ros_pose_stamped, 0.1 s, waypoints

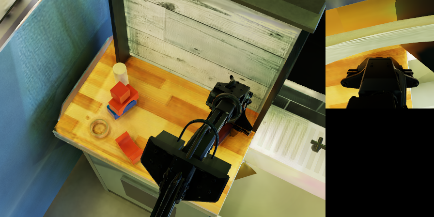R 420 -9 20, 4 -3 -100, -19 -98 2, 27. Camera 64 -42 843, 36 19 -91, 48 -88 0
pose: {position: {x: 0.4204, y: -0.0091, z: 0.0199}, orientation: {x: 0.995, y: -0.097, z: 0.021, w: 0.014}}
gripper: {position: 0.0272}

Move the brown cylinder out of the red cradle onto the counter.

pose: {position: {x: 0.4214, y: -0.0109, z: 0.0159}, orientation: {x: 0.994, y: -0.103, z: 0.032, w: 0.007}}
gripper: {position: 0.0205}
